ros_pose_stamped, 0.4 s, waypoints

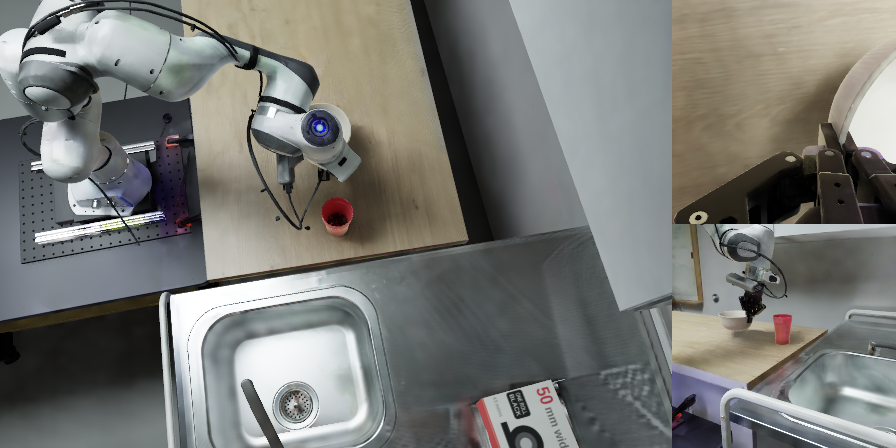R 535 -107 79, 5 26 -96, 13 95 27, 4. Camera 456 -682 1342, 6 30 -95, 98 -19 0
pose: {position: {x: 0.5347, y: -0.1073, z: 0.0793}, orientation: {x: 0.069, y: 0.988, z: 0.134, w: 0.015}}
gripper: {position: 0.0044}

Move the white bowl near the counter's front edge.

pose: {position: {x: 0.3944, y: -0.0708, z: 0.0861}, orientation: {x: 0.052, y: 0.990, z: 0.132, w: 0.007}}
gripper: {position: 0.0000}
